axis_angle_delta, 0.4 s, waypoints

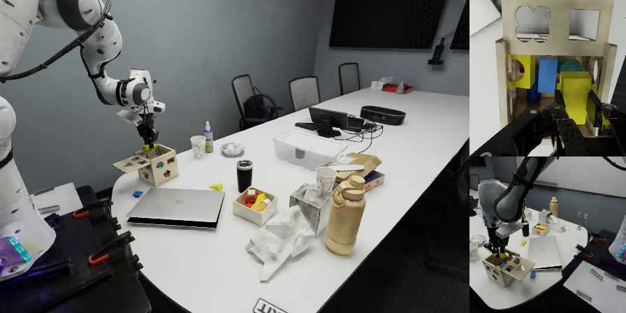R 484 431 181, -2 10 -100, -24 96 10, 29. Camera 128 -653 639, 56 70 -44, 77 -63 -1

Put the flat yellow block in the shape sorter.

position: -0.2 0.6 -5.5; rotation: 0.42 0.30 -0.86 2.8; gripper: 0.0
